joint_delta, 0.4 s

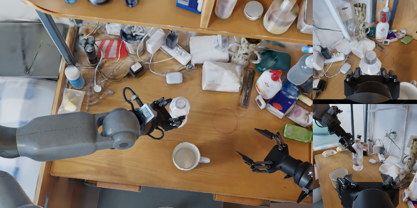R joints 81 -54 -120 115 19 -13 -66, 339 -228 192, 47 74 -47, 85 -53 0, 89. L joints 5 -43 59 -118 -76 34 -29, 421 -21 160, 47 -53 -71, -75 -67 0, 54. Camera 116 14 1330, 26 3 -97, 13 -99 0

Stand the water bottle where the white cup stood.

R500500500500500500500501 L501393524561425450355496
